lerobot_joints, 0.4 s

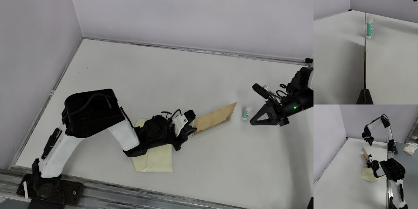R joints 5 118 85 -84 -58 -78, 294 -231 142, -32 82 -48, -79 5 62, 0. L joints -57 127 49 62 -1 -1, 286 -38 53, 53 -79 -29, -83 -56 0, 1. Camera -215 9 863, 59 10 -80, 16 -99 0
{"right_j1.pos": 4.7, "right_j2.pos": 118.3, "right_j3.pos": 85.1, "right_j4.pos": -84.5, "right_j5.pos": -57.7, "right_j6.pos": -77.7, "right_grip.pos": 0, "left_j1.pos": -57.3, "left_j2.pos": 127.2, "left_j3.pos": 49.4, "left_j4.pos": 61.7, "left_j5.pos": -1.4, "left_j6.pos": -1.3, "left_grip.pos": 1}

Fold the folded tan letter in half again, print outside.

{"right_j1.pos": 4.7, "right_j2.pos": 118.3, "right_j3.pos": 85.1, "right_j4.pos": -84.5, "right_j5.pos": -57.7, "right_j6.pos": -77.7, "right_grip.pos": 0, "left_j1.pos": -57.0, "left_j2.pos": 127.1, "left_j3.pos": 50.0, "left_j4.pos": 62.1, "left_j5.pos": 0.0, "left_j6.pos": -1.0, "left_grip.pos": 0}
